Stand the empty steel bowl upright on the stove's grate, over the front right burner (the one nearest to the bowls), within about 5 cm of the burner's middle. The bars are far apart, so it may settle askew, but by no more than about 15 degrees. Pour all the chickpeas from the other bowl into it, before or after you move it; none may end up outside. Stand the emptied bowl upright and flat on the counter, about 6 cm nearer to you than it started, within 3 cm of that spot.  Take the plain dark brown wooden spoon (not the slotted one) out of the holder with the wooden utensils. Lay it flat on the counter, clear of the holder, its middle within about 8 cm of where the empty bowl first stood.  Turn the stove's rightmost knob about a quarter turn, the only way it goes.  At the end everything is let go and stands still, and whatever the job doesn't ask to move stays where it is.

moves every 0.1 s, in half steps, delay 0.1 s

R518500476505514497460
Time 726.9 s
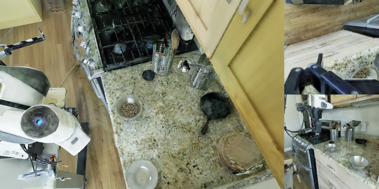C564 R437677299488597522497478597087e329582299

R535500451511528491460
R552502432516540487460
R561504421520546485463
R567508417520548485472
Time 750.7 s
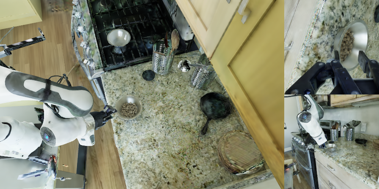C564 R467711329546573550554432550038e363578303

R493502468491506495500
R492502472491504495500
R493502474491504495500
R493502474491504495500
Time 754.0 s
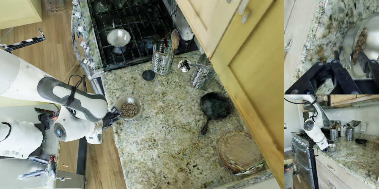C564 R473724331549575545555434551038e380582310

R513508513
R513508513
R511508509
R509508505
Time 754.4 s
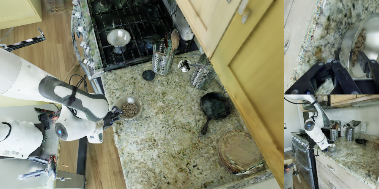C564 R474724333549575546554433551038e381582310

R506504500
R503502497
hold
R498496499
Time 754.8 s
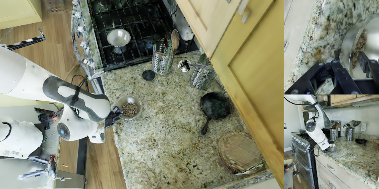C564 R475725333548575546554433551038e383583311

R498496499
R497496500
R497496500
R497496500
R497496500
R497496500
R497496500
R497496500
R497496500
R497496500
R497496500
R497498500
hold
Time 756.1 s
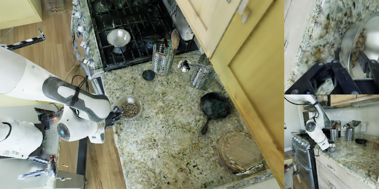C564 R476725333549574546554433551038e383583311

R496500499
R497500500
hold
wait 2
R499500502500500500462
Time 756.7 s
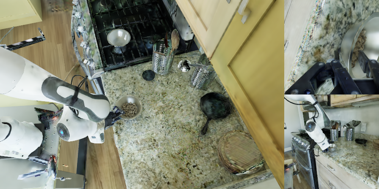C564 R475725333549574546554433551038e383583311

R499500502500500500462
R500500500500500500464
R500500500500500500474
R500500500500500500484
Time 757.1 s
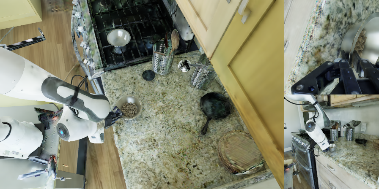C564 R475725333549574546554433551011e382583311

R500500500500500500493
R499472504500500500492
R499444507502500501492
R492420528502498504492
R486404545502496507492
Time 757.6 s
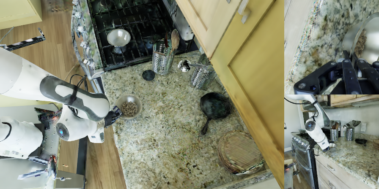C564 R475722334548574547554433551007e380582310

R478412567501494508493
R470428582502494510493
R468446585501494511493
R469458584501494511493
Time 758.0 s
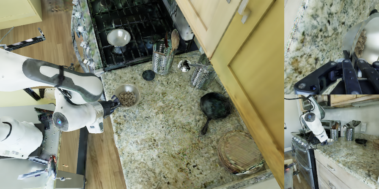C564 R473711344544574551554433551007e370579308

R473462582500494513493
R477464580500494513493
R479462581500494513493
R477462583501494511493
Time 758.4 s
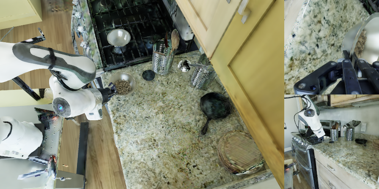C564 R468706358536575555555435553007e365579308

R479462584499494510493
R482464587502494510493
R482464590502494510493
R485466592504492511493
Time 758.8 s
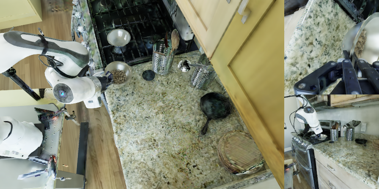C564 R463702370529576558556438555007e362578308

R484468596504492514493
R483472601506490515493
R483474601506490515493
R482480602507488516493
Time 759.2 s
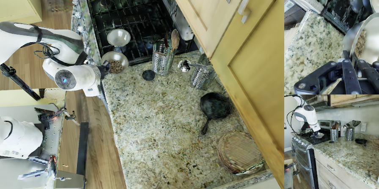C564 R458698383522577561556439556007e361578309

R482486605506488518492
R484492606505488519493
R484498606505488519493
R484502609505488519493
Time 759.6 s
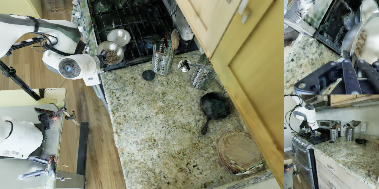C564 R452694396512575565556441558007e362578311

R483504611505486519493
R481508610506486521493
R481510610505486522493
R481512610505486522493
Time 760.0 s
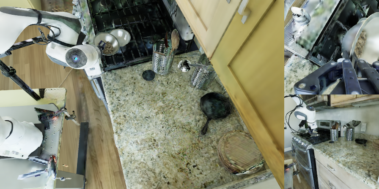C564 R447694410502573568556443560007e366579315

R480512611505486522493
R480514611505486522493
R481514607503486521493
R492514584501490517493
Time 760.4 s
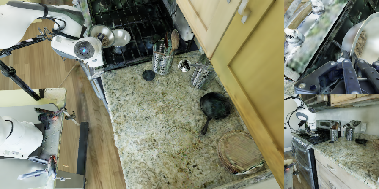C564 R441694423490571570556446563007e371581320

R495512574503492515492
R496510567501492514493
R495508561501492514493
R497508557501494514493
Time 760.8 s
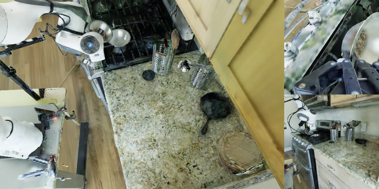C564 R438695432483568571556447564007e375583325

R499508551500494513493
R501510545499496510493
R501510543499496510493
R501508540499496510493
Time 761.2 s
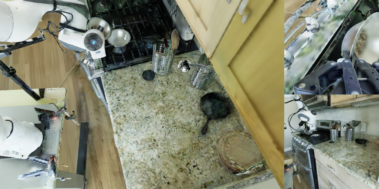C564 R437695437479567571555448565007e378584327

R499508538499496510493
R500508537499498510493
R501508533498498509493
R504508527498498509493
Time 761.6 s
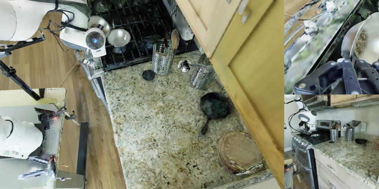C564 R436695439477566572555448565007e379585328

R505506522498500509493
R506506521496500507493
R506506518498500506493
R506506518498500506493
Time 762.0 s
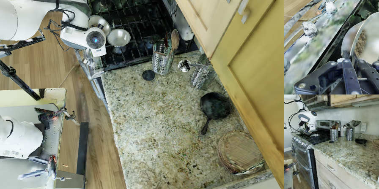C564 R435696440476566572555449566007e380585329

R506506515498500506493
R505506512
R505504507
hold
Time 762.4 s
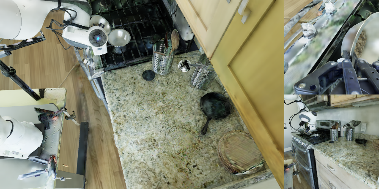C564 R436696443475566571557451566007e381586330

hold
R498496496
R500496494
R500496494
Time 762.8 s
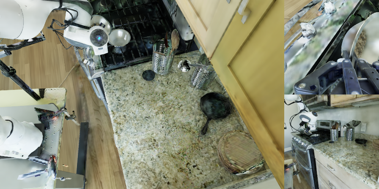C564 R436697443474566571557451566007e382587331

R498496496
R498496496
R497496497
R497496497
R497496497
R498496496
R498498496
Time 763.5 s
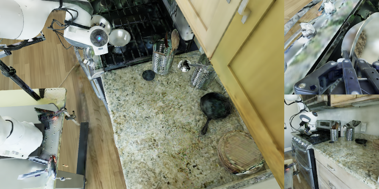C564 R437696443474566571557451566007e382587331

R497498495
R497500495
R497502495
R497502495
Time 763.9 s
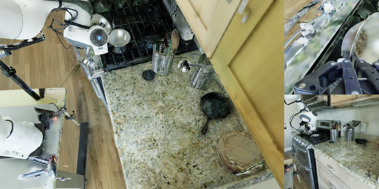C564 R437696443475566571557451566007e382587330

R498502496
hold
hold
hold
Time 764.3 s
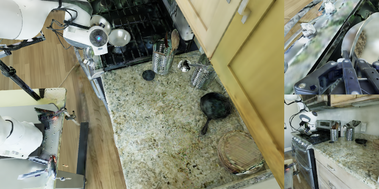C564 R436696443474566571557451566007e382587330

hold
R510500501503502515493
R522500502506504531493
R534500503508506543493
R549504507510508547493
R555508515510510550493
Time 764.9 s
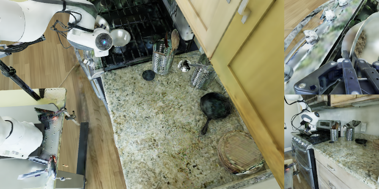C564 R436694440466560572564458565007e384587329

R554512522510510553493
R549512528510510547493
R544510532511510543493
R541508532511510540493
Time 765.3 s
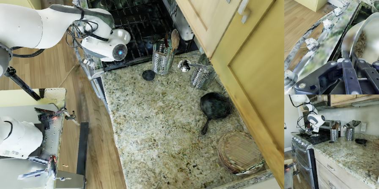C564 R441694439456549575574472561007e392592330

R540504531512508539493
R541502529512508536493
R543502526512510536493
R543504526512510536493
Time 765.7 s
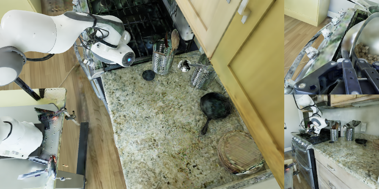C564 R443694439450537578579484559007e399596331

R543504523512510536493
R543506523512510536493
R543508523512510536493
R538510524510508529493
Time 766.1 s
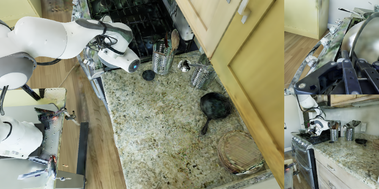C564 R447692439447526581583495556007e404600331

R536512522508508528493
R536510522510508529493
R532510524508508525493
R529512524506506518493
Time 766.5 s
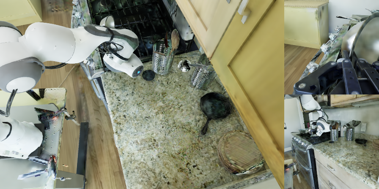C564 R449692439446517583584503554007e408604331

R525514523504506511493
R521512525504506508493
R518510525505506507493
R519510524503504505493
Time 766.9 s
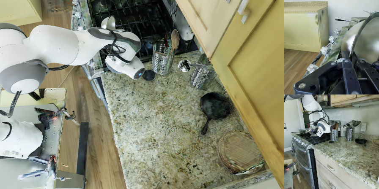C564 R450692439446514583584506554007e410606331

R516512518503504505493
R513512513
R506508508
R502504504
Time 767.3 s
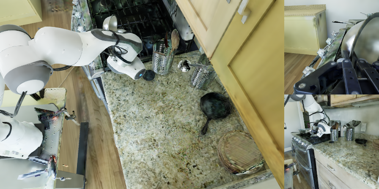C564 R452693441447511584585508552007e412608332

hold
R498496499
R497496497
R497496497
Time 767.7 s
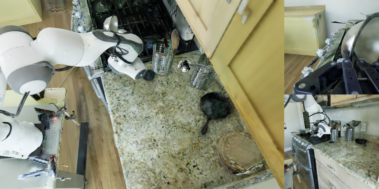C564 R453694442448510585585508552007e413609333

R495498496
R495498496
R495498496
R495498496
R497498497
R497498497
R495498496
R495500496
R495500496
R495502496
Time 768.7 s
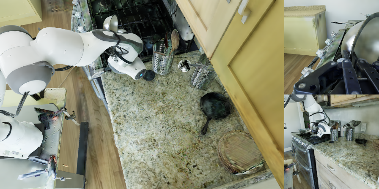C564 R453693442448510585585508552007e413609332

R497502497
hold
hold
hold
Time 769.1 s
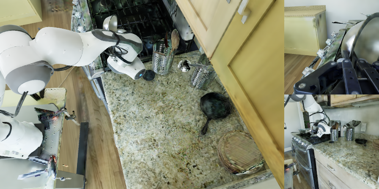C564 R452693442447510584585508552007e412608332

hold
R487494503496498483493
R472486502491496467493
R466484490487492453493
R462486476485490443493
R478494445489488444493
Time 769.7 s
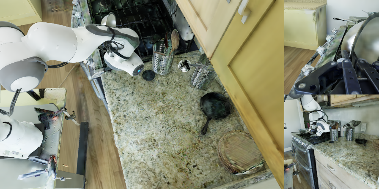C564 R450691442447519583584500554007e408604332

R496504418494488448493
R511514402498490456493
R521522395499490460493
R522524396501488462493
